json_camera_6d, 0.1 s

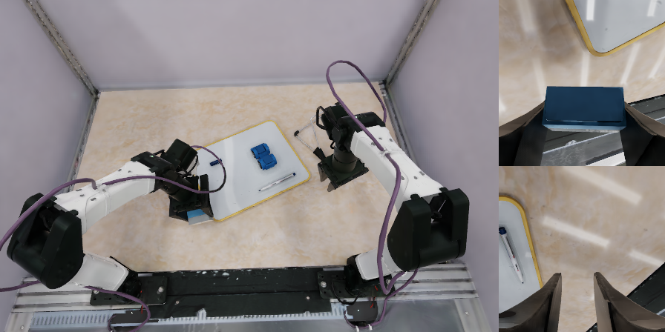R 223 47 824, 17 43 89, 44 77 -46, 32. L -143 136 847, 33 43 84, 94 -25 -24, 62. Camera 874, -2 -50 -87
{"right": {"position": [0.223, 0.047, 0.824], "rotation": [0.881, -0.470, 0.059, 0.442, 0.770, -0.460], "gripper": 0.032}, "left": {"position": [-0.143, 0.136, 0.847], "rotation": [-0.104, -0.866, 0.488, 0.939, -0.247, -0.238], "gripper": 0.062}}

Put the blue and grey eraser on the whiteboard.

{"right": {"position": [0.223, 0.047, 0.824], "rotation": [0.881, -0.470, 0.059, 0.442, 0.770, -0.460], "gripper": 0.032}, "left": {"position": [-0.109, 0.081, 0.849], "rotation": [0.078, -0.977, 0.197, 0.850, -0.038, -0.525], "gripper": 0.022}}
